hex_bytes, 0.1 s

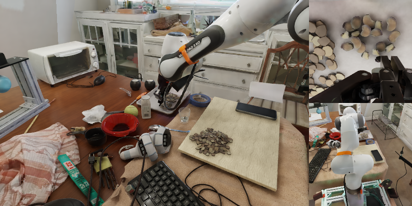R 30 461 800, -15 97 19, -59 6 -80, 8. Camera 501, 0 51 86, 100 0 0

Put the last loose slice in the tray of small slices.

7FF7F9825800800800FEB
